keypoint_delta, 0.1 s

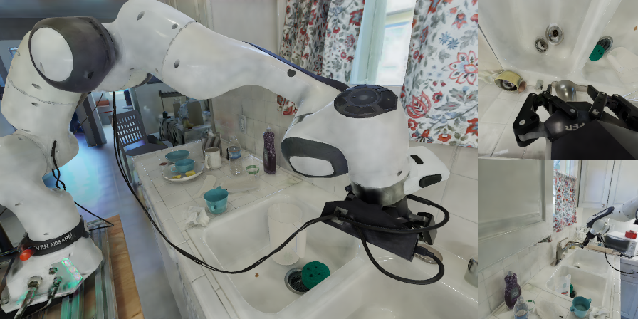R 286 360 392, 40 88 26, -64 6 77, 88. Camera 532, -3 39 92, 100 8 0

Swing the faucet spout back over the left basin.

R506507496507494502505498501
